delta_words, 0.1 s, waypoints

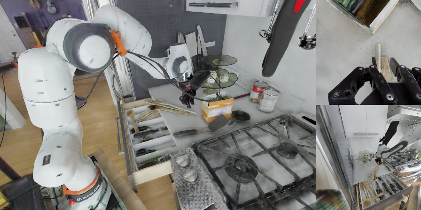R 136 518 727, 19 98 -1, -64 11 -76, 32. Camera 590, -6 57 82, 99 10 0

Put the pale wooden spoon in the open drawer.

R right 5 up 1 near 8 tipnear 1 ccw 1 close 1
